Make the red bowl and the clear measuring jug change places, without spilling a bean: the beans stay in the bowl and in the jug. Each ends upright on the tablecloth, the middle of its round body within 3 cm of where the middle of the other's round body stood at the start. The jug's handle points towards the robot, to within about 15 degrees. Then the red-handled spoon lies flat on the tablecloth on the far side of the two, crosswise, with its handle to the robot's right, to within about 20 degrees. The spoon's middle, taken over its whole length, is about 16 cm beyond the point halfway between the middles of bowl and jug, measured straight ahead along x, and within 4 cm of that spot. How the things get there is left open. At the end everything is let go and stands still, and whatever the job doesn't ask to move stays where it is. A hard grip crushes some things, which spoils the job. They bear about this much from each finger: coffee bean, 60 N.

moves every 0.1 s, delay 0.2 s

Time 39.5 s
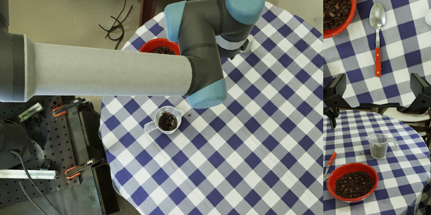C575 R540693334499600500591501542085

done
